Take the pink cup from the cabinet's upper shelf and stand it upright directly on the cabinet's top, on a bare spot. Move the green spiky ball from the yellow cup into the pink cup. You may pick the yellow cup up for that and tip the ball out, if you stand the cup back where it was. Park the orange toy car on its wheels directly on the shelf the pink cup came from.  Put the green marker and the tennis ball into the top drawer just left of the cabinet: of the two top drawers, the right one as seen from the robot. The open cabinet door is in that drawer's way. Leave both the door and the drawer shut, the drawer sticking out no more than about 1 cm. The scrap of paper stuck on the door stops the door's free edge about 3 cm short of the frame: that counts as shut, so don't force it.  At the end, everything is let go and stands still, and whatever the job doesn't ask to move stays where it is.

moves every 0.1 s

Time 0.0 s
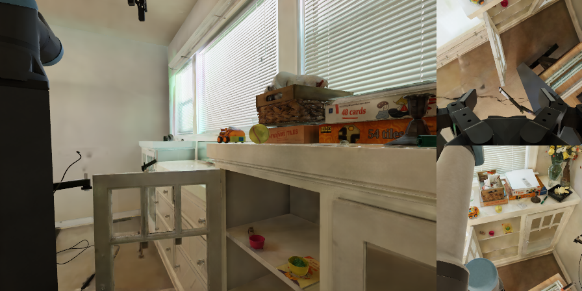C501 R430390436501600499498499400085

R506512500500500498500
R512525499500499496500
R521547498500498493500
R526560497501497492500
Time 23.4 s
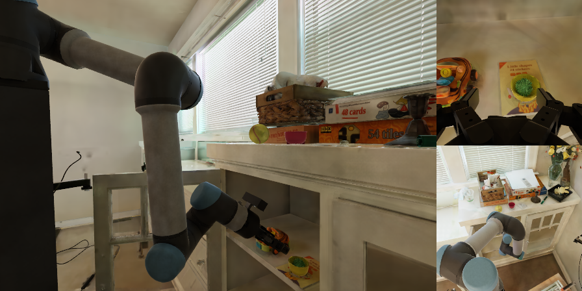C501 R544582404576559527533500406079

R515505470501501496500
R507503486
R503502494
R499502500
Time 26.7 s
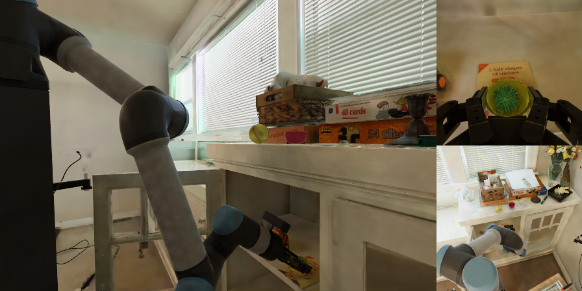C501 R558595403577558527533500406054

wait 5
R495488497
R489477495
R472466486500502500490
R460464479500504499490
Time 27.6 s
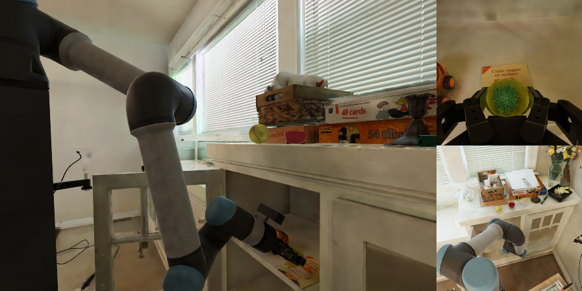C501 R552587400577558526532500405054

R446464472500505499490
R441465470500505499490
R441461471500506500490
R444456472500506500490
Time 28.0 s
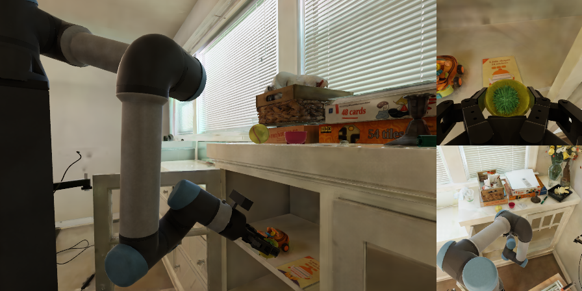C501 R531573390579558520525500403054

R454445478500507500490
R461437482500507500490
R476428490500507500490
R484425494500506500490
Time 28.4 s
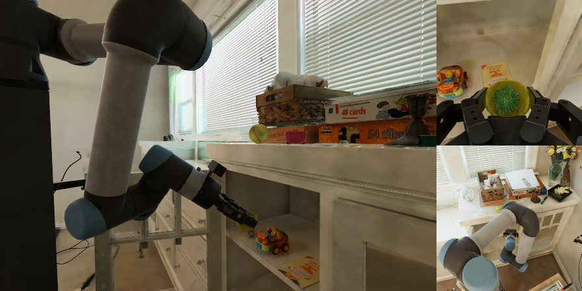C501 R518550385580558514517500401054

R493423499500506500490
R496423501500506500490
R498423503500505500490
R498423503500505499490
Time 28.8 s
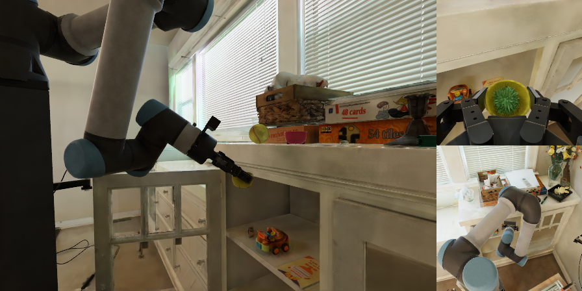C501 R516522386581558508510500400054

R501423505500505499490
R504424506500505500490
R512436509500504500490
R516447510
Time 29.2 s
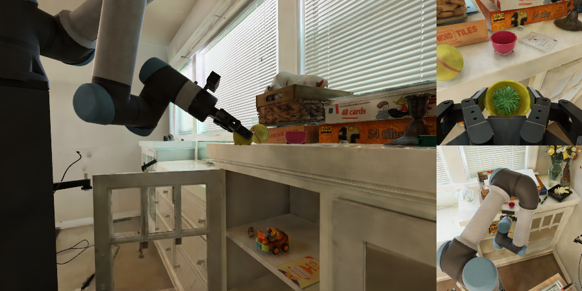C501 R519497388582557503504500400053

R518466510
R514476508
R508490505
R503495502
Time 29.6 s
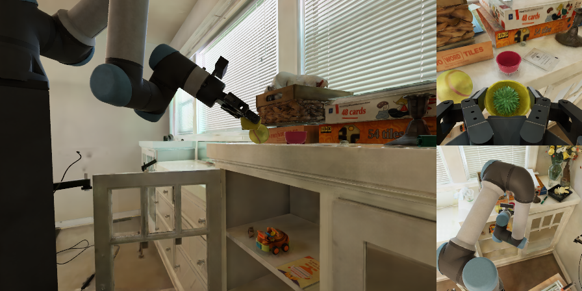C501 R523489391582557503504500400053

hold
hold
R509499496494496501490
R518498493488491501490
R532496488477483501490
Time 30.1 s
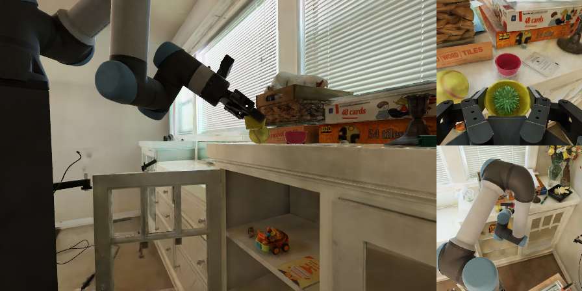C501 R527488389581559503511490401053

R540494485471478501490
R548493482466474502490
R549493481465473502490
R549493482465473502490
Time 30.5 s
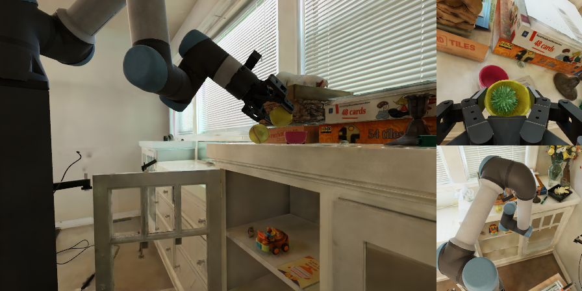C501 R544486384578562504541454422053

R547493483465473501490
R537494489465473501490
R527496495465472501490
R514499504466471501490
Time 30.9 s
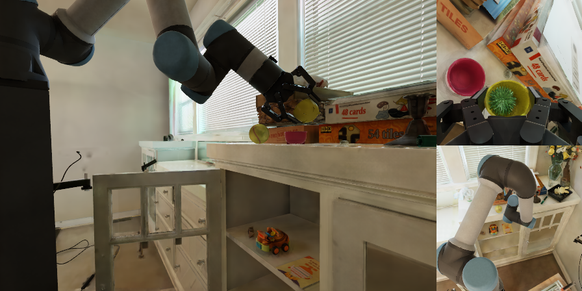C501 R556485381576565503562429467053

R509500508466471501490
R504501511467472500490
R503501511468473500490
R502502510470474499490
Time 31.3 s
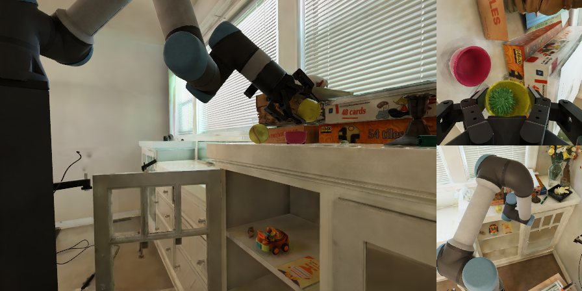C501 R558485384575566503565426520053

R501503509471475498490
R501504508473476496490
R500505508474478496490
R500506506478481496490
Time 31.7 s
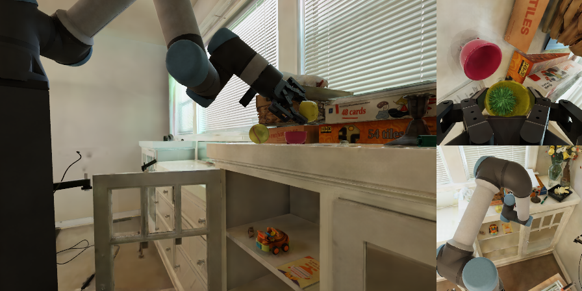C501 R558486387577564502550438561053

R499505505481484497490
R499505504483486496490
R499505504483487495490
R498506504484488494490
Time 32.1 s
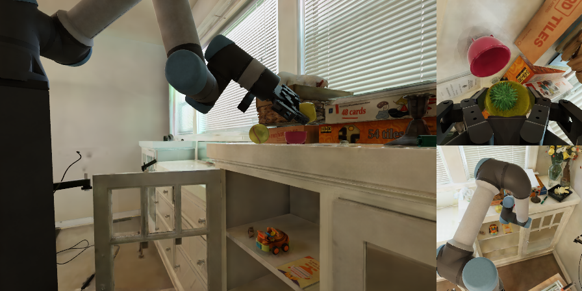C501 R558487389580560503534452581053

R498506504484489493490
R498506504485490492490
R498505503486491492490
R498504503488492492490
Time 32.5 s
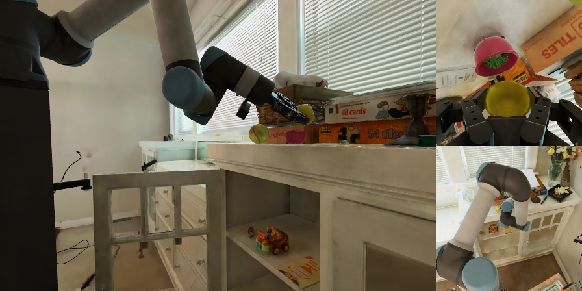C501 R557488390585552502519465592053

R498504502488492491490
R498504502490493491490
R498504501491494492490
R498503500495497496490
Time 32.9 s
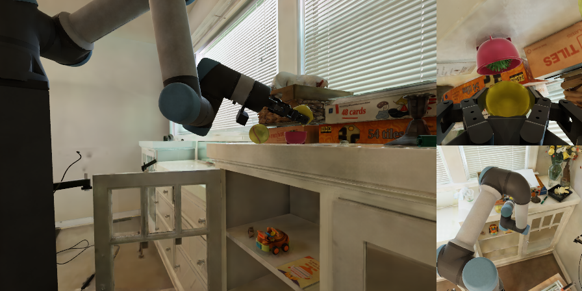C501 R557488391590543504508475597053

R499503499497499498490
R499503498
R500503499
R499503499
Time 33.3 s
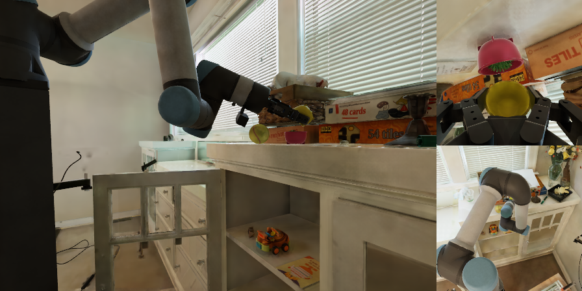C501 R556488391591542503507477597053

R499503499
R499502499
hold
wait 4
R493496495507504503490
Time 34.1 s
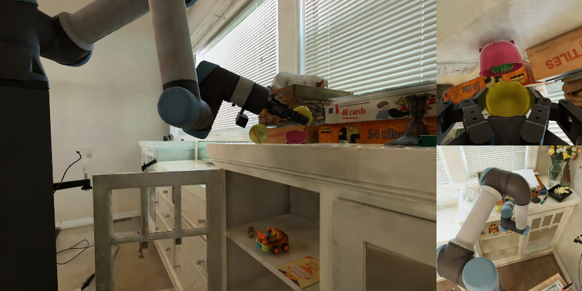C501 R556489391590543503508476597053

R485492489513507506490
R472486480525514510490
R465482475531518512490
R456490475537521512490
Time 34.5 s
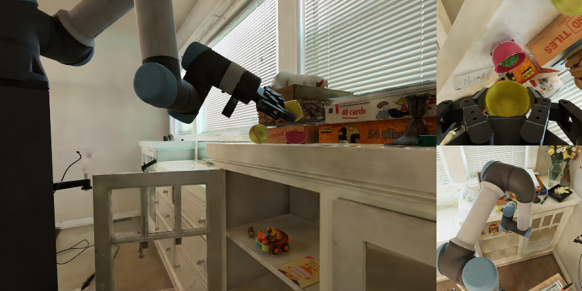C501 R546485384585553503529450582053

R453500478538521511490
R448520484540520508490
R447530488541520505490
R454546493540521504490
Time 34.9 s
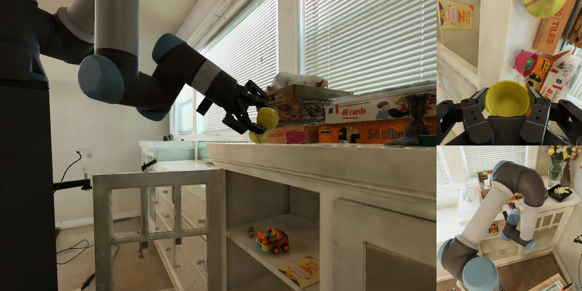C501 R527493378581558510551423539053

R462554495540522505490
R477566499539523507490
R485573501539523508490
R495578504537523509490
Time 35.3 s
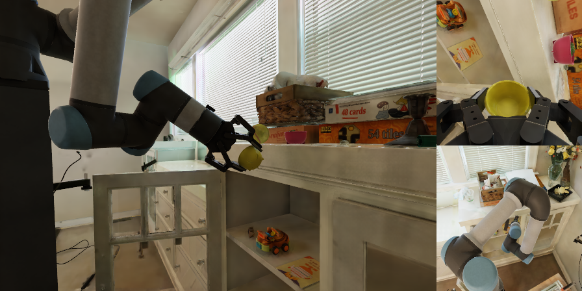C501 R519517378579559516561422483053

R498579504536522508490
R501579505536522508490
R501579505536522508490
R504578507535522509490
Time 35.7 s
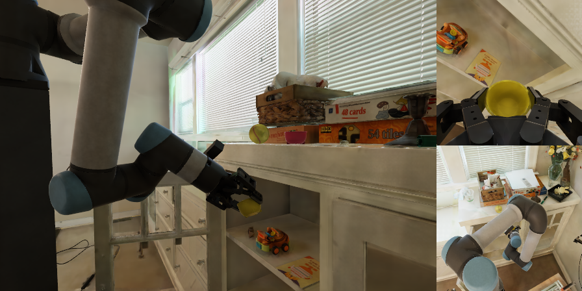C501 R519546379578559520556448436054

R508578509534522509490
R520574516532520508490
R530569521529517507490
R546555529522512505490
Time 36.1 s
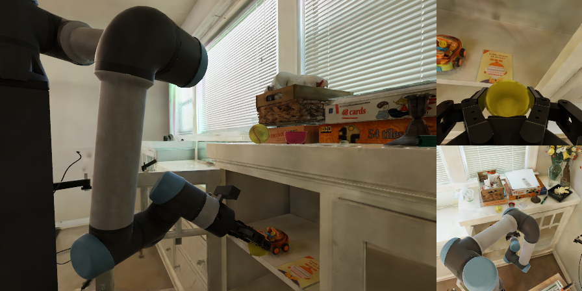C501 R527572385578558524540483410054

R555545533516509504490
R560532536510506503490
R558527535508504503490
R547521528505502502490
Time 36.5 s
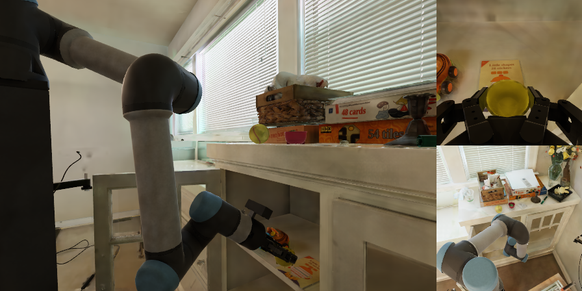C501 R548584396578557526534497406054

R537520522504501502490
R524519515
R518518511
R511517508
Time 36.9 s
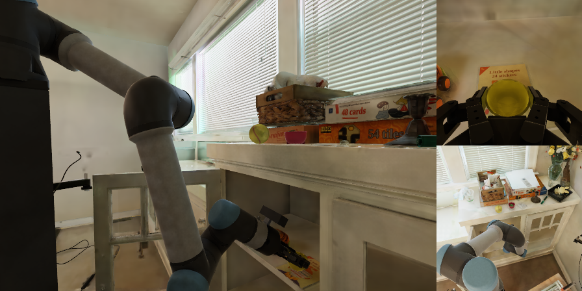C501 R557591401577558527533500406054

R509517506
R504511505
R502505503
R500500502501501500528
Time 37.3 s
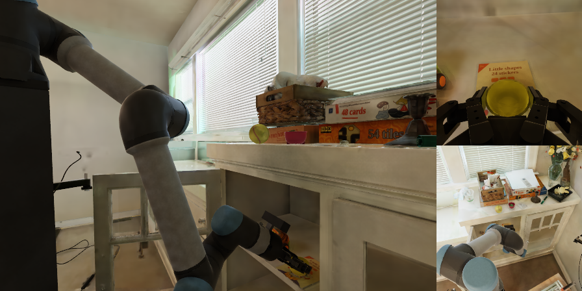C501 R558594402577558527533500406054

R501499502500501500528
R500499502500500500528
R500500502500500500524
R502498501500500500512
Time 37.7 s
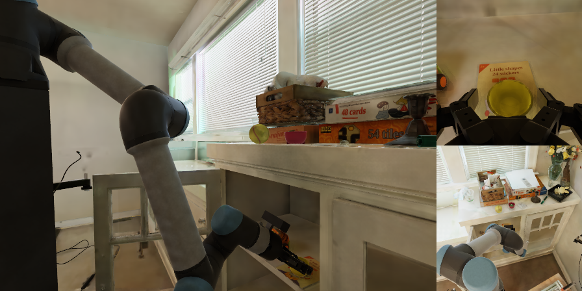C501 R558594403577558527533500406082

hold
hold
hold
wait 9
R490491496
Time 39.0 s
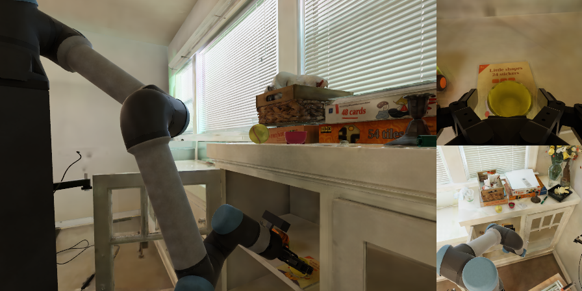C501 R558594403577558527533500405082

R480483492
R462468486
R453458483500501500500
R443450490500504502491
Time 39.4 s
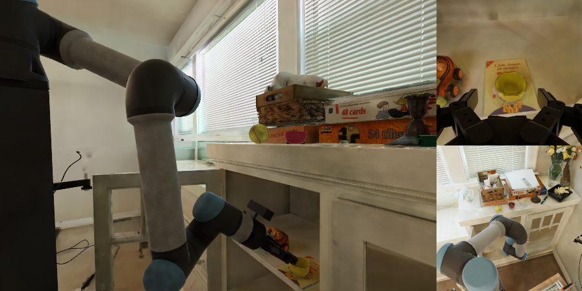C501 R544583399577558526532500405082

R443449498500506503491
R442450509499509505480
R442450514499510505488
R441451518499511506478
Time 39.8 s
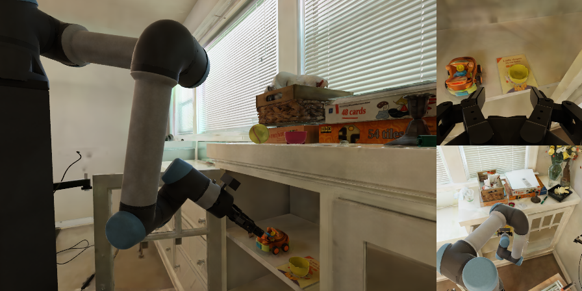C501 R522564402576563517522501402062

R442451518499511506488
R442452520499511506478
R442452521499511506488
R442454526500512506477
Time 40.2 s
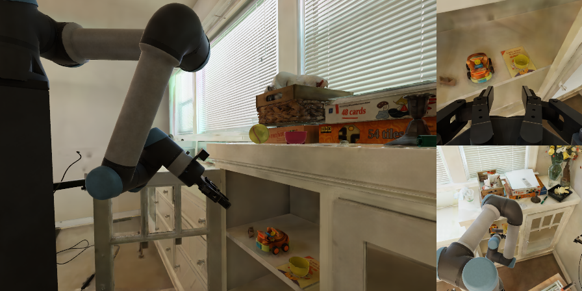C501 R501547410572569506508501400040

R442456529500513507487
R443459536500514507479
R444462539500515507490
R447466546501516507487
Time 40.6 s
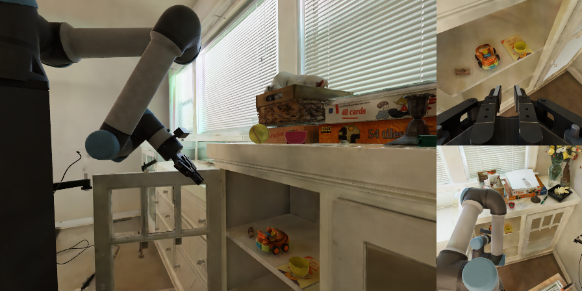C501 R480533423565575494490501401019

R448470549502517507495
R451474555502518507491
R452477558502518506495
R455480562502518506491
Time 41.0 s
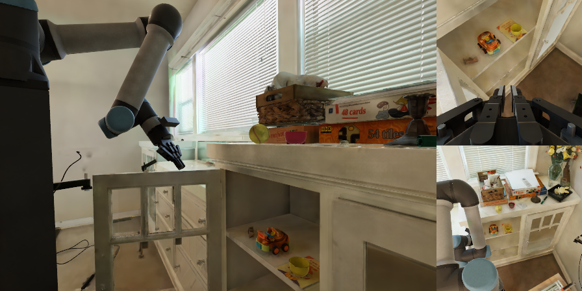C501 R462523442556581482468501405010

R455481563502518506500
R459487560502518506492
R462491557502517505500
R472511543502513504495
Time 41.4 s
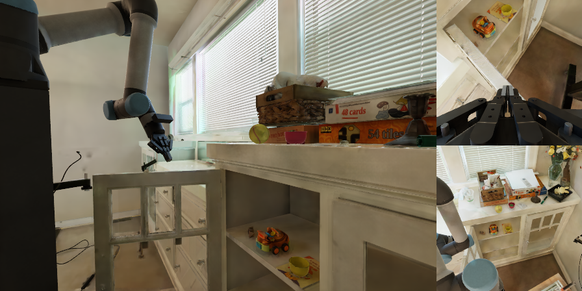C501 R447520463544585473448500415002

R479526533502509503500
R490544516501505502500
R495548509
R499542501
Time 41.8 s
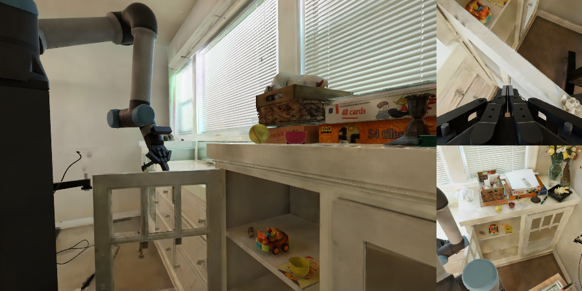C501 R443533470541587471443500418002

R499532501
R499517500
R500508500
R500502499
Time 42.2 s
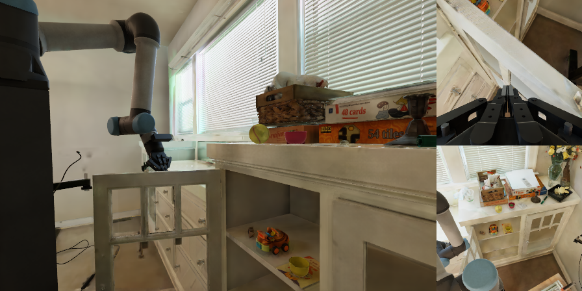C501 R443539470541587471443500418002

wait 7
R502500494
R503500487
R504500479500498499499
R504501476500497499499
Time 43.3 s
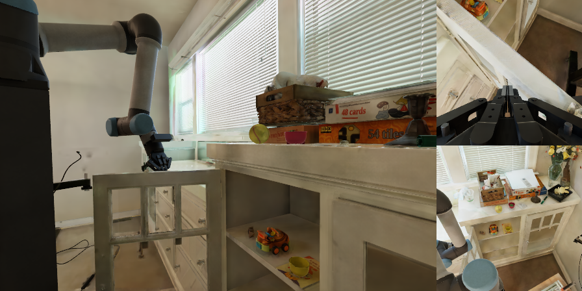C501 R444539465542586472444500417002

R508501463498492498499
R513500452497489497499
R519500443496485495499
R524500444497485495499
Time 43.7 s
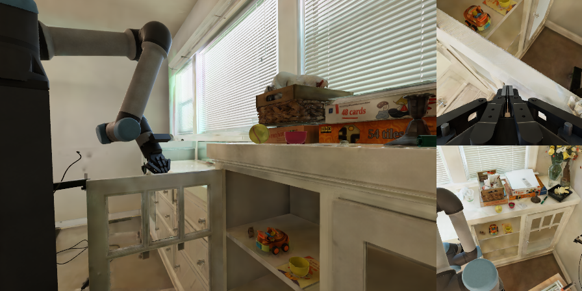C501 R450539449550584476456501410002

R530500447497485495499
R533500450498485496499
R538500455498485495499
R542500458498485495499
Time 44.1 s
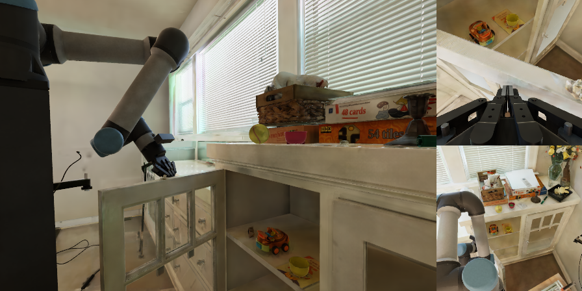C501 R463539432559580485474501403002

R547500464498485495499
R550500468498485495499
R554500475499485495499
R556500479499485495499
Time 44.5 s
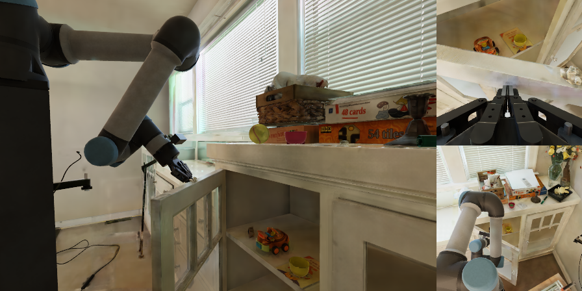C501 R481539421566575496493500400002

R556500486500485495499
R555499491500486495499
R549498497500488495499
R544497500500489496499
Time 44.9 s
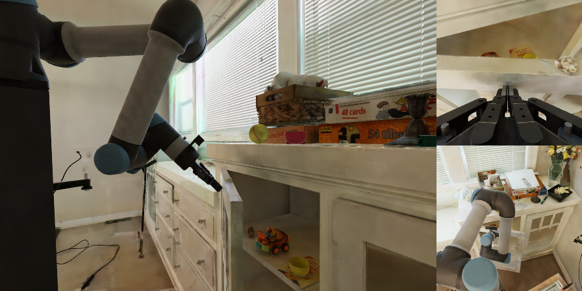C501 R499540418570571507510500401002

R536497502500491496499
R534497503501492497499
R528498504501493497499
R525498505501494498499
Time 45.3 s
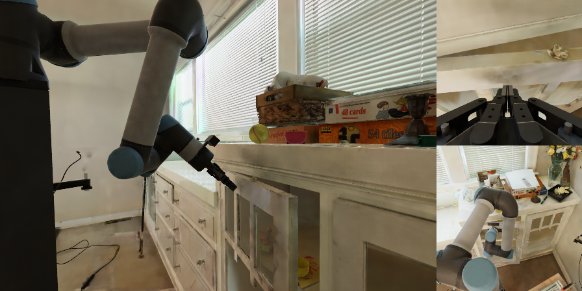C501 R510540420571569515520500402002

R520498505500495498499
R518498504500496498499
R515497504500496498499
R514497503500497498499
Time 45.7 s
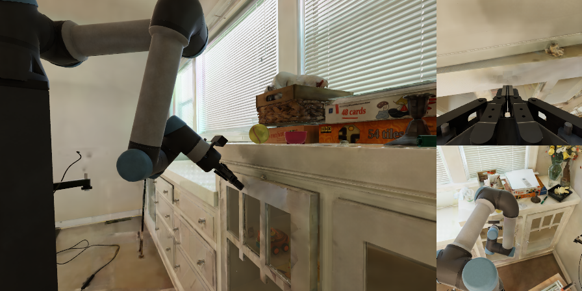C501 R516540421572567519526500403002

R508498502
R505498500
hold
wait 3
R488500501
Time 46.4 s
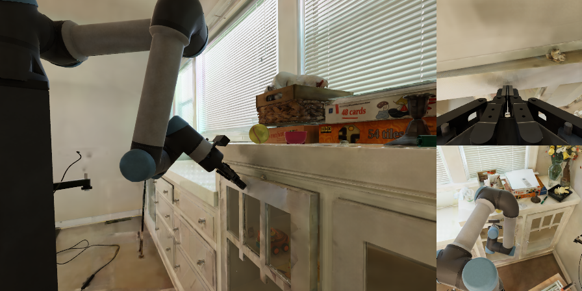C501 R517539421572567520526500404002

R475502502
R454508511500498500514
R444513519500497500500
R441520536501494500515
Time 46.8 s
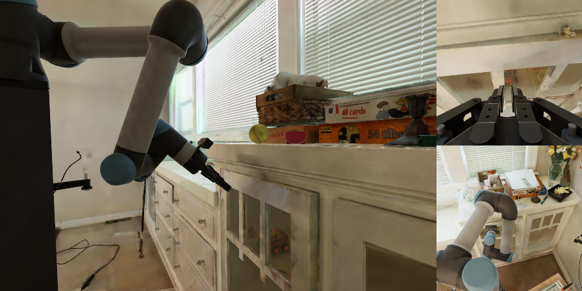C501 R502542426572566521529500404014

R447524547501493500505
R453528557501491500513
R455529558500491500512
R456529558500490500523
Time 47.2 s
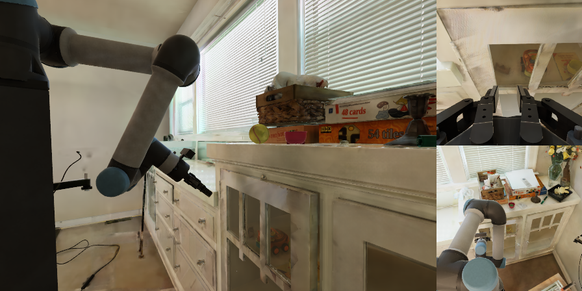C501 R486551445569566530539500408028

R456529557500490499513
R458531557500491499523
R460534557500492499514
R464539557500493500520
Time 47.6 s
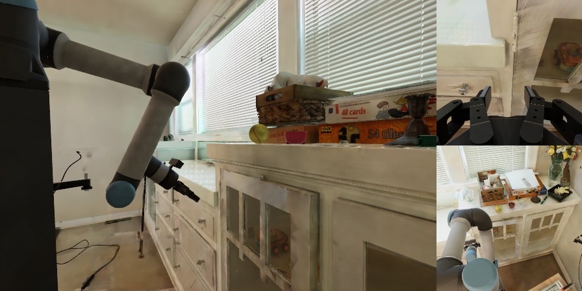C501 R472562466567565537549500413050

R467543556500494500513
R473548553500496500508
R476550550500497500500
R483547542
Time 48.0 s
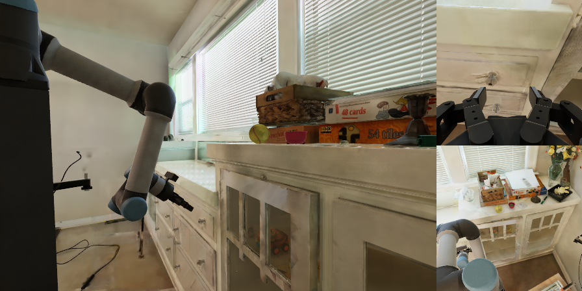C501 R463578486565564541554500416060

R486542536
R491531524
R493524517
R496513507
